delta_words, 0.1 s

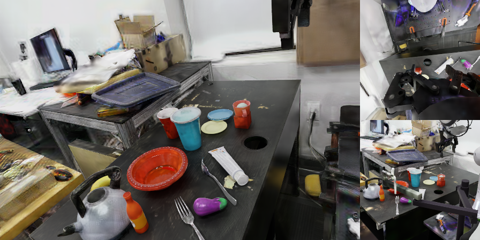R 216 119 486, 12 97 19, -66 22 -72, 87. Camera 441, -10 46 88, 98 22 0

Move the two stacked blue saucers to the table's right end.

R left 1 down 3 away 6 cw 1 tipleft 1 close 39
